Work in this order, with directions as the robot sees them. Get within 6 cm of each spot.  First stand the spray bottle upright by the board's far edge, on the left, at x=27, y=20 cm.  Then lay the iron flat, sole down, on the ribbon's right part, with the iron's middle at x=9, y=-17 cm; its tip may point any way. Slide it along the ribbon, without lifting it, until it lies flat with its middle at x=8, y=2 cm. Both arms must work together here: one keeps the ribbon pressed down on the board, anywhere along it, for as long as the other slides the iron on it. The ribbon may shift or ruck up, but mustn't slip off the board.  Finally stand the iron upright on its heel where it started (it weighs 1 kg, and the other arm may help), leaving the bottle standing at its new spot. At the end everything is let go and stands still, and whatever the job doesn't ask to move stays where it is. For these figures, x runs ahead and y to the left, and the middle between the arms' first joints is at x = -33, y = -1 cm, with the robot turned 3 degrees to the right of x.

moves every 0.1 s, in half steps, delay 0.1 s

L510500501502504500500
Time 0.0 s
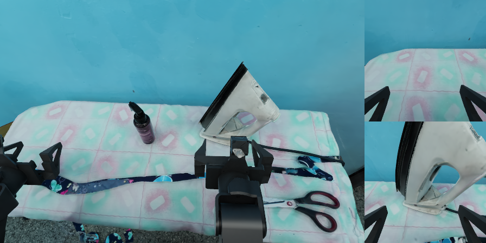C558 R521608305505532595600500495099e525624188 L406616310503539592600502496099e389624195

L524508500500510498500
L542510501500518496500
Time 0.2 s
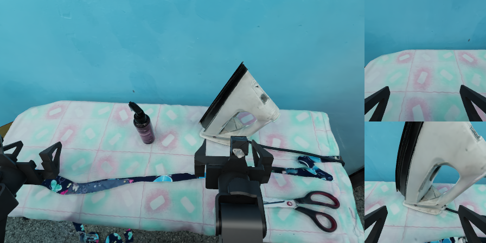C558 R521608305505532595600500495099e525624188 L406615311504538592600502495099e389624195

L558508504502524496500
L579510505504530498500
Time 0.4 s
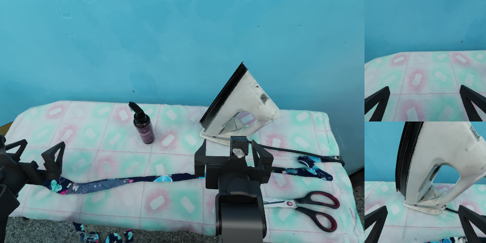C558 R521608305505532595600500495099e525624188 L410614311510536593599501489099e388624195

L589514510504536496500
L593518510502538496500
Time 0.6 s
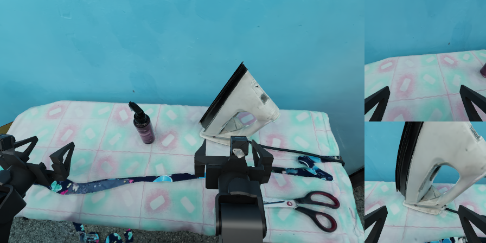C558 R521608305505532595600500495099e525624188 L418613311521533592597500478099e387623196

L587518512504536498500
L591518510504538496494
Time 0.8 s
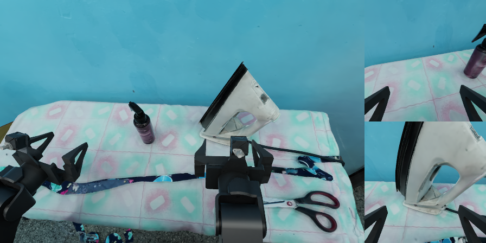C558 R521608305505532595600500495099e525624188 L427613312534529589594500465099e386623199

L591520510502538498494
L587522510502536498496
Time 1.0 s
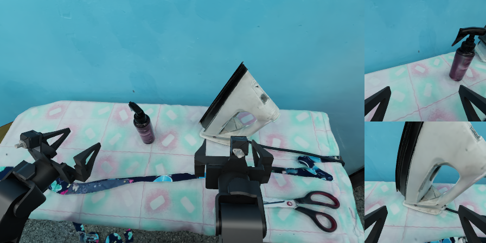C558 R521608305505532595600500495099e525624188 L436613313546526585588499452095e385623204

L589520510502536498500
L579522509502532498500
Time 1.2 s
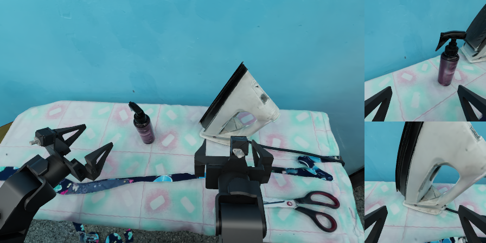C558 R521608305505532595600500495099e525624188 L445613314557522579581500442093e385622209

L567522507500528498500
L544524505498518500500
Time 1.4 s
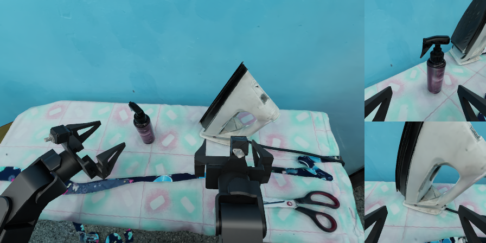C558 R521608305505532595600500495099e525624188 L453612315566519573574501433093e385621214

L530522504498512502500
L516520501496508502500
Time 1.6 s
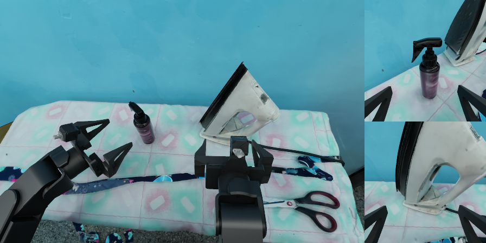C558 R521608305505532595600500495099e525624188 L457613315569518570571501429093e385621217

L510518499494504502500
L504516500
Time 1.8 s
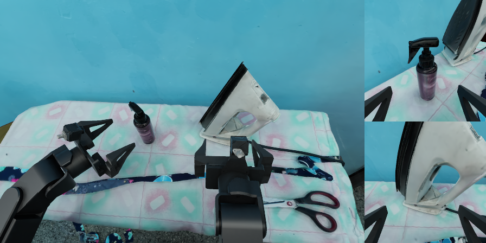C558 R521608305505532595600500495099e525624188 L458613315571518568569501428093e385620218

L504514498
L504514498
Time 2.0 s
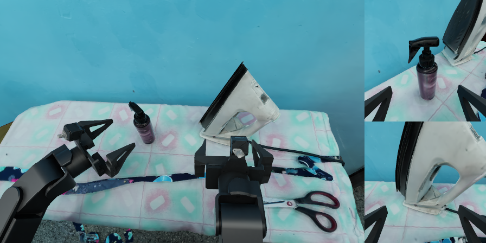C558 R521608305505532595600500495099e525624188 L458613316571519568569501428093e385620218

L504512498
L502512500
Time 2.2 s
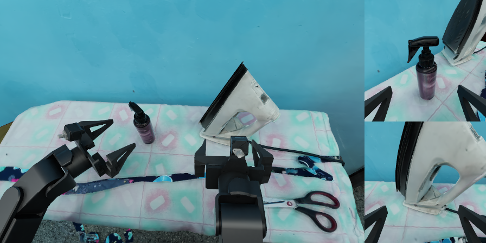C558 R521608305505532595600500495099e525624188 L458614315571519568569501428093e385620218

L502506500
hold
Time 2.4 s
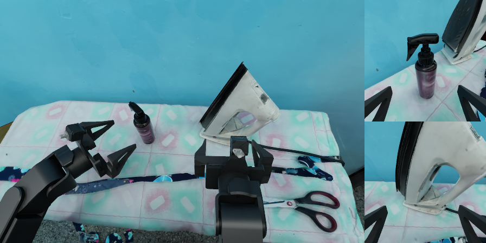C558 R521608305505532595600500495099e525624188 L458615315571520568569500428093e385620218

hold
hold
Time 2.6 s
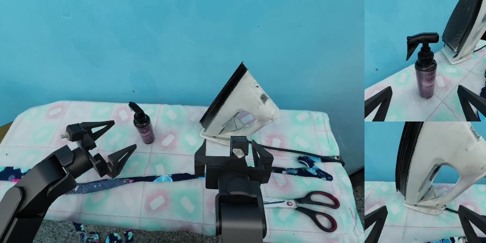C558 R521608305505532595600500495099e525624188 L458615315571520568569500428093e385620218

hold
L509504507500500500495
L517506515500500500495
L536510530500500498491
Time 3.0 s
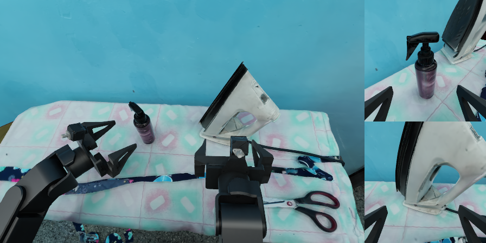C558 R521608305505532595600500495099e525624188 L459616316571521567569500427089e385620219

L551514539500500500494
L561516540498500498490
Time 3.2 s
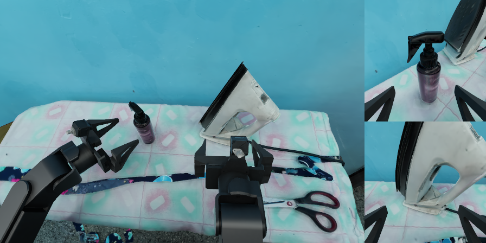C558 R521608305505532595600500495099e525624188 L461617320571521568569501427082e387620222

L555514534500502498493
L532514522
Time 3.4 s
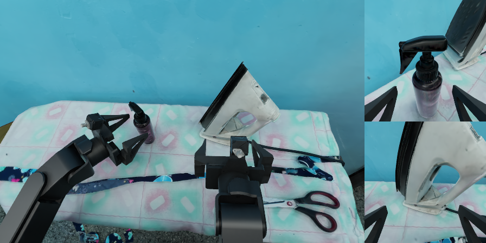C558 R521608305505532595600500495099e525624188 L467617324571520567569501427076e391619227

L521512513
L519506509
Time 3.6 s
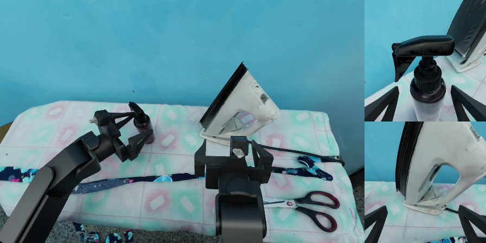C558 R521608305505532595600500495099e525624188 L469619326571520567568501427073e393619229

L518502505
L514498501
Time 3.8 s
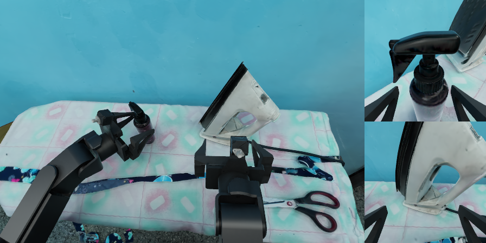C558 R521608305505532595600500495099e525624188 L470620327571521567568501427073e394619230

L510498499500500498494
L510498499500500498494
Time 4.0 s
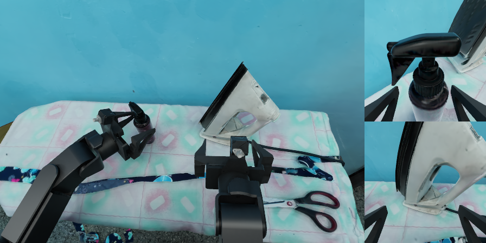C558 R521608305505532595600500495099e525624188 L470620327571521567568501427072e394619230

L510498499500500498488
L506498500500500500488
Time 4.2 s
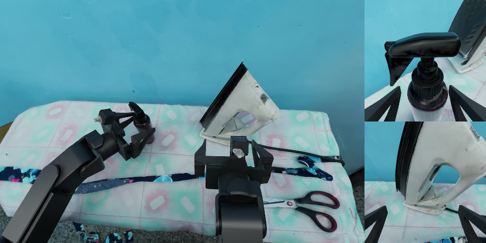C558 R521608305505532595600500495099e525624188 L471620327571520567568500427065e394619230

L502498500500500500488
L500498500500498500488
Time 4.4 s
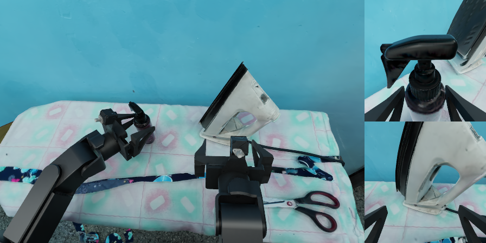C558 R521608305505532595600500495099e525624188 L471620327572520567568500427055e395619230

L500498500500500500488
L502498498500500500488
